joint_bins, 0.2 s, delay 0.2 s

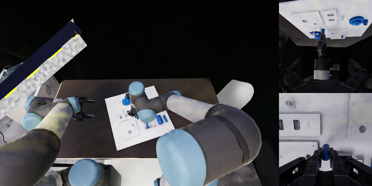R joints -158 -83 129 -135 -90 3, 344 34 71, 0 0 -100, 32 -95 0, 14. L joints -159 -95 135 -106 -152 -64, 320 281 201, 14 -90 -42, 99 16 0, 85. Camera -87 9 934, 57 2 -82, 1 -100 -1

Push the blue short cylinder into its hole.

130 127 128 128 128 130 0 128 128 128 128 128 128 254
